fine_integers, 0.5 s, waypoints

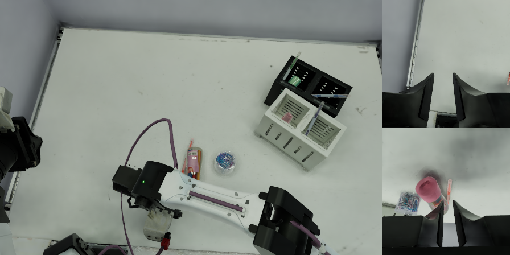R 211 91 53, 18 -15 -97, 16 98 -12, 18. L 227 395 266, 81 10 -57, 12 -99 1, 33. Camera 20 51 845, 41 2 -91, 6 -100 1
21109,9136,5290,2173,29355,-2037,1767,22668,39474,26613,-27348,-1753,-14283,3294

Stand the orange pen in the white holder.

21318,8997,1173,2449,29480,-3021,1668,22667,39475,26603,-27349,-1753,-14280,3266
